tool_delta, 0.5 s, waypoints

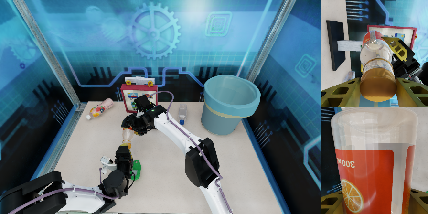R -167 634 455, -68 72 15, 73 69 -2, 53. L -163 631 352, -3 1 100, -6 -100 1, 38. Camera 807, -1 72 69, 100 1 0

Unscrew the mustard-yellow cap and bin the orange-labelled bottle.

R507500498501503498461 L505501491500500499462
